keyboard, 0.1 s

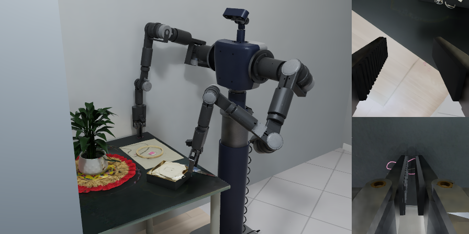R -227 873 2065, -2 100 2, -79 -1 -61, 7. L 73 742 1397, -19 98 8, 37 -1 93, 47. Camera 893, 0 34 94, 100 0 0

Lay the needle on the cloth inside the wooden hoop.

R> d2 w4 q3 l1 z40
